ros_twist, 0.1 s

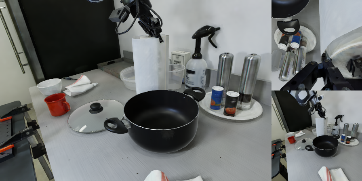R 702 -209 288, 46 -12 -88, 28 96 1, 29. Camera 257 -673 390, 51 74 -43, 79 -60 -10

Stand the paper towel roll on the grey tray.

twist: {linear: {x: 0.047, y: 0.131, z: 0.185}, angular: {x: 0.00, y: 0.00, z: 0.02}}
gripper: {position: 0.000}
